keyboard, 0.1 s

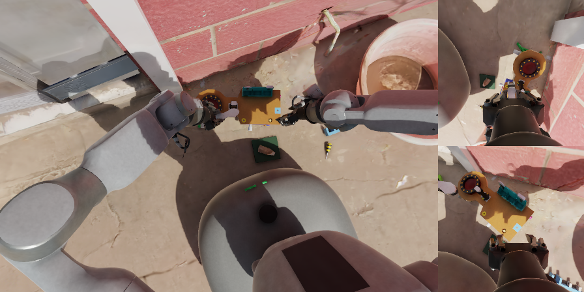R 240 980 172, -27 95 12, 76 14 63, 66. L 6 902 150, 43 90 10, -33 5 94, 23. Camera 1142, 0 100 5, 100 0 0

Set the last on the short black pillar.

L> d14 f1 w8 i1 e3 l1 x23
